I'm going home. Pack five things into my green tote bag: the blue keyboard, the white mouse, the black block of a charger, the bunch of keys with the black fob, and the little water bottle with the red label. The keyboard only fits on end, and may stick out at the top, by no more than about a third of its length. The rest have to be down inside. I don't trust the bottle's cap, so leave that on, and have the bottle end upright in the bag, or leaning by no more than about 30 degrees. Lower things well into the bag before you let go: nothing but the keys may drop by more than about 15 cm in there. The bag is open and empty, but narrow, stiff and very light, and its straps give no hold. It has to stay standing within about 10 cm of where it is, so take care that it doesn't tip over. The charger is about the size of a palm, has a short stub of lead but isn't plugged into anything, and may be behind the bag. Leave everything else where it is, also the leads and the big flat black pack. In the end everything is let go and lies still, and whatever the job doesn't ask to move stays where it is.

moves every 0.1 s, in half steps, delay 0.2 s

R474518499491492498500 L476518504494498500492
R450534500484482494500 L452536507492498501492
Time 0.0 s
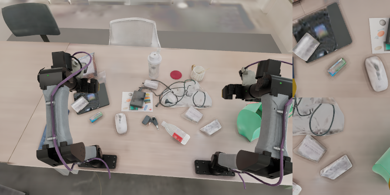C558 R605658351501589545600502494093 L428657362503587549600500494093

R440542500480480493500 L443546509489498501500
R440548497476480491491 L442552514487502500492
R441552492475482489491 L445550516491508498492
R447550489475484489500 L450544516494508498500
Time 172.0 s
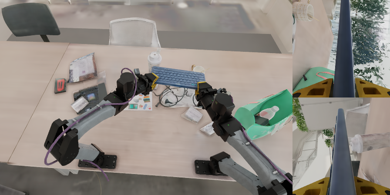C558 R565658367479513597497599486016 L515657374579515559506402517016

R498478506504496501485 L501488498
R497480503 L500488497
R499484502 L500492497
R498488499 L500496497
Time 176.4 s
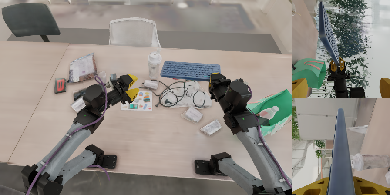C558 R579642367493519598515597482016 L492642354581499559495400505069

R556486487473512473490 L498570514479496516500
R559488489470514470490 L499554510484496513500
R552494491472512474490 L499532504489498509500
R559488489473514473490 L497516503495498503500
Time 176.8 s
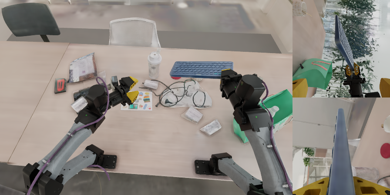C558 R590633364506527596529592472016 L492650356580509559502401513069

R561486486472514471490 L497506503
R554490488472512474490 L497500503
R558486486472514474490 L497498503
R563488485469514471490
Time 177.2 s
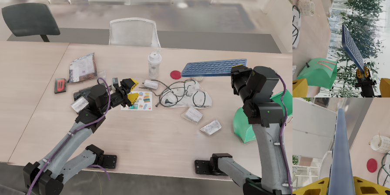C558 R599627363517531593538585464016 L492652356580512559503401515069

R556494487471512476490
R561494486469514474490
R563492485468514473490
R556496487470512477490
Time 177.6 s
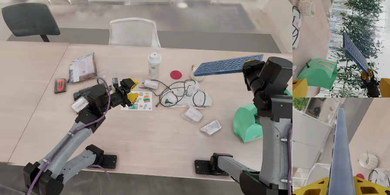C558 R608620361529534589546577455016 L492652356580512559503401515069

R561494486469514474490
R565494484468514473490
R557500488470512477490
R564498486468514476490
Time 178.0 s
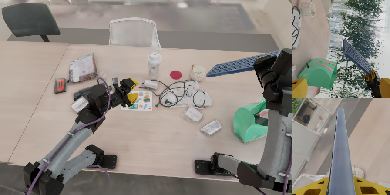C558 R618613359542536583552566446016 L492652356580512559503401515069

R567498486464514475490
R560502488467512480490
R566504487465514476490
R568508484462516476490
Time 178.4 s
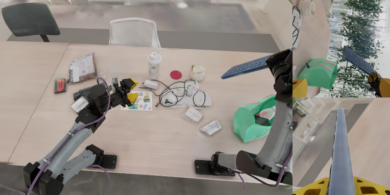C558 R629605356555535576556552435016 L492652356580512559503401515069

R559512489464514480490
R569512490463516479490
R576514488460516477490
R565520491463514482490
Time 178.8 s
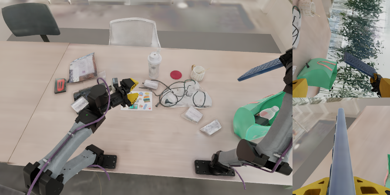C558 R637601354564534569556540428016 L492652356580512559503401516069

R567526491462514484490
R562532495461512488490
R565530494461514488490
R549534497467510493490
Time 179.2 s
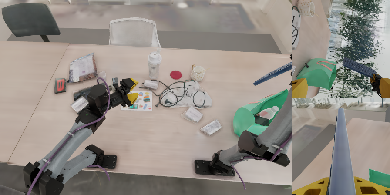C558 R648598352574533558554523419016 L492651356580511559503401515069

R541540498470508496490
R535542498470508498490
R538540498470508498490
R540540502473508498490
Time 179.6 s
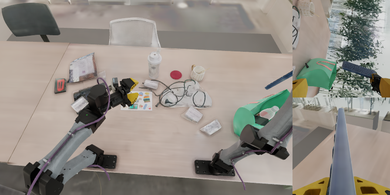C558 R653598351578533553551513415016 L492651356580511559503401515069

R536540504473508501490
R533540504476508501490
R535540505476506501490
R534542503476506501490
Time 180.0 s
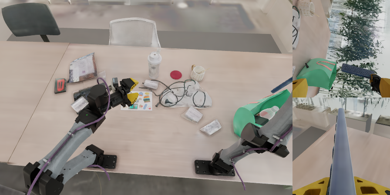C558 R656598351581532549549508413016 L492651356580511559503401515069

R533538504479506503490
R525534508482506503490
R521530510486504504490
R515532507485502506490
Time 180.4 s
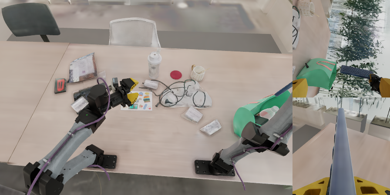C558 R659599350582533546548503412016 L492651356580511559502401515069

R513532506486502504490
R513532506485502506490
R513536506485502506490
R509526502489502504490
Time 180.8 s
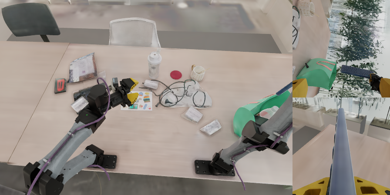C558 R660600351582534545547502412016 L492651356580511559502401515069

R507522501491502505490
R504514498495502503490
R503508497
R500504497
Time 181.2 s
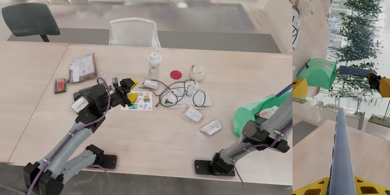C558 R661603352582537543547499412016 L492651356580511559502401515069

hold
R497494495
R497492495
R497494495
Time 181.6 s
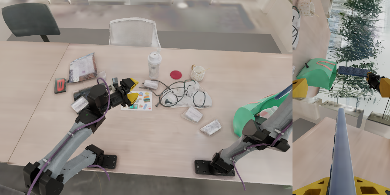C558 R661604352582539542547498412016 L492651356580511559502401515069

R495494496
R497494495
R497490495
R497488495
R497490497
R498492499
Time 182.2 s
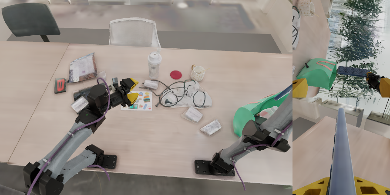C558 R661605352582539542547498412016 L492651356580511559502401515069

R500494500
R500494500
R500494500
R500494500
R502512504
R505530507
R505544509500502500490
R508542515
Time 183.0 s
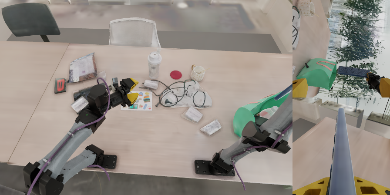C558 R661609351581540542547497412016 L492651356580511559502401515069

R513540522505502497490
R512544526505502497490
R509552526505498497490
R508556525507496498490
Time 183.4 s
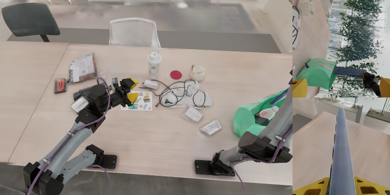C558 R662617352582541540546496411016 L492651356580511559502401515069

R505560525507496498490
R504560529508494496490
R501560530508492496490
R500562528508492496490
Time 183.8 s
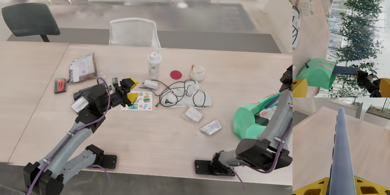C558 R663628353582542540546496411016 L492651356580511559502401515069

R498536524508492496490
R496530523508492496490
R495526522508492496490
R492534519507492498490
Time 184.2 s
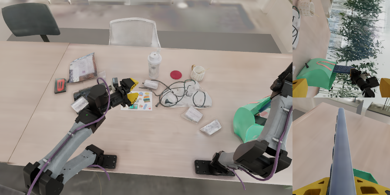C558 R663638354582541540546496411016 L492651356580511559502401515069

R493528518503492500490
R493526518503492500490
R493522518503492500490
R492524516503492500490
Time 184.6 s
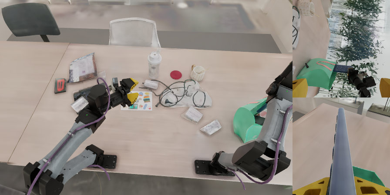C558 R664643354582539541546497411016 L492651356580511559502401515069

R492524516502492501490
R492522516502492501490
R490522515502492501490
R490524515502492501490
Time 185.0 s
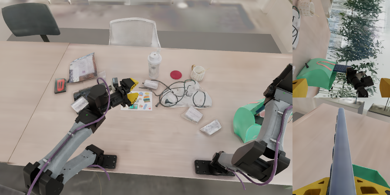C558 R664645354582539541546498411016 L492651356580511559502401515069

R491520514502494501490
R491516514500494503490
R491512514500494503490
R491510514500494503490
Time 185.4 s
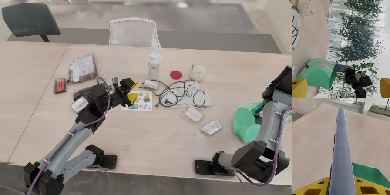C558 R664647354583538541546498411016 L492651356580511559502401515069

R493510512499494502490
R493510512499494502490
R493510512500494503490
R493510512500494503490
R494506510
R494504508
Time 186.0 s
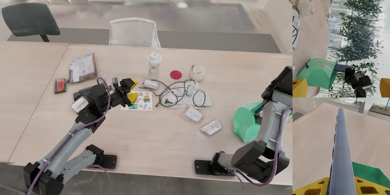C558 R663648355582539542546498411016 L492651356580511559502401515069

R496502505
hold
hold
hold
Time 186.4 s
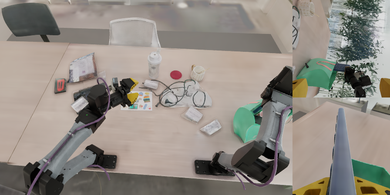C558 R663648356581539544548499412016 L492651356580511559502401515069

R500506500
R500512500
R500518500
R500514497
R500510497
R498508496
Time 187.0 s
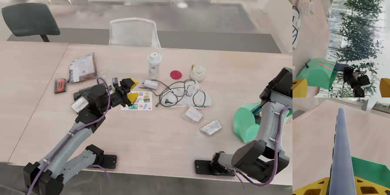C558 R663652356581540544548498412016 L492651356580511559502401515069

R498512496
R500514494
R500516494
R500518494
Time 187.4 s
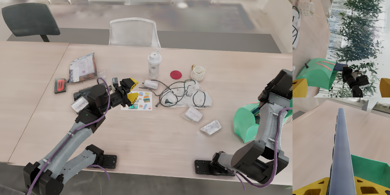C558 R663653356581539544548499412016 L492651356580511559502401515069

R500520494
R500518494
R500516494
R498516493
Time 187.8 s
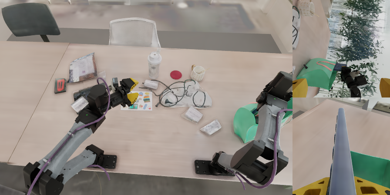C558 R663656356581539544548499412016 L492651356580511559502401515069

R499520492
R499522492
R499524492
R499524492
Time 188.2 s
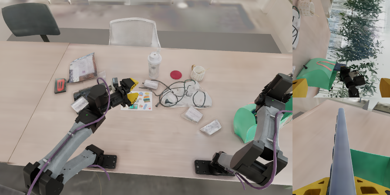C558 R662658356581538545548500412016 L492651356580511559502401515069

R499524492
R499524492
R498528490495502503490
R498532490493502502490
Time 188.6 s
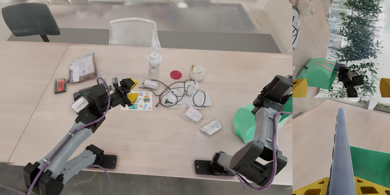C558 R662659356581537545548500413016 L492651356580511559502401515069

R499536492492502504490
R501538493492502504490
R501536493491500505490
R501534493489500507490
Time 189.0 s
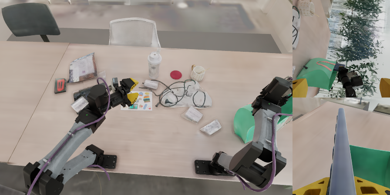C558 R662660355582535546548501412016 L492651356580511559502401515069

R500534494489500507490
R500534494489502507490
R500534494489502507490
R500534494489502507490
R500532494489500507490
R500532494489500507490
R500532494489500507490
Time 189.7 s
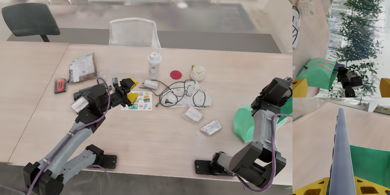C558 R662660355582534546548501412016 L492651356580511559502401515069

R500530494491500508490
R500528494491500508490
R498528496491500508490
R497528497491500508490
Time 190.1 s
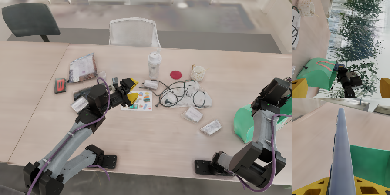C558 R662661355582534546548501412016 L492651356580511559502401515069

R497526497491500508490
R498526496492500506490
R498526496492500506490
R497526497492500506490
R497524497492500506490
R497522497492500506490
R498522496493500505490
R497522497493500505490
R497520497493500505490
R497518497493500505490
R500500500500500500490
R500500500500500500490
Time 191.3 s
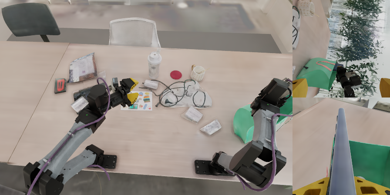C558 R661668354580543542549496413016 L492651356580511559502401515069

R502494501
R502492501
R500490503
R500478503
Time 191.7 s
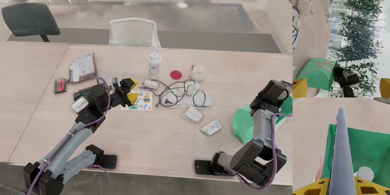C558 R661669354579544542549496413016 L492651356580511559502401515069

R502466504
R503462503504500498514
R503458503504500498512
R502458504507500495519
R505450509511500491509
R505446509513500490505
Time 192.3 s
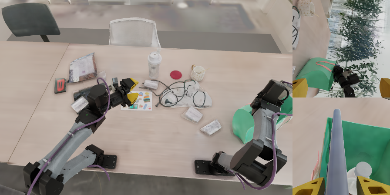C558 R660670353578549540549493413031 L492651356580511559502401515069

R504442508513500490500
R486426498513500490500
R469410490513500490500
R454394480515500489500
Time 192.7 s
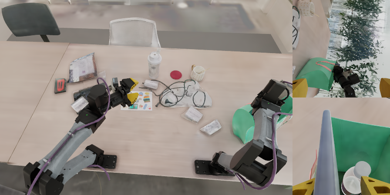C558 R660670352577550539549493413036 L492651356580511559502401515069

R448378475517502486500
R448362475523502482500
R445358475524500484500
R439370480522492490508
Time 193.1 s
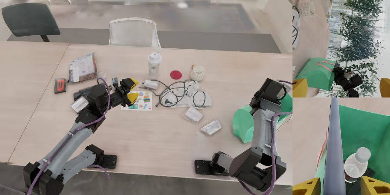C558 R650666349574555540553490416036 L492651356580511559502401515069

R432380482517482496508
R447396489517484496500
R440404494516478500506
R429408498516472503506
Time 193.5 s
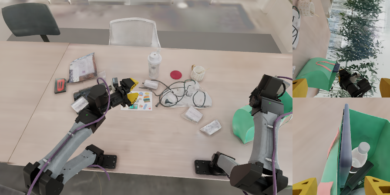C558 R639657347569557545560490421043 L492651356580511559502401515069

R435410503519474503500
R432408503520472504506
R433410502520472507506
R435412503520472507500
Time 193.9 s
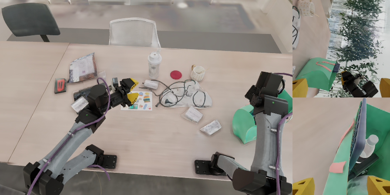C558 R628652346557565550572490431052 L492651356580511559502401515069

R456420505523482504500
R464432509522484502507
R467436511520486501507
R466430516523486501500
